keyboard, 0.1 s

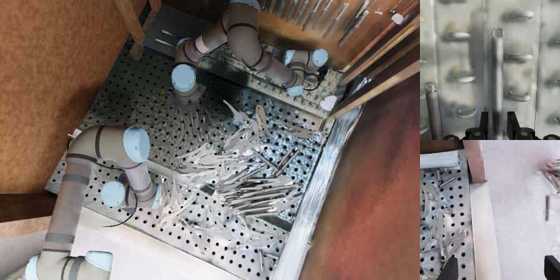R -211 1032 -373, 42 88 -23, -48 0 -88, 87. L 523 1478 658, 4 99 9, -39 10 -92, 23. Camera 1586, 0 98 19, 100 0 0

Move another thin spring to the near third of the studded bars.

L> f1 x2
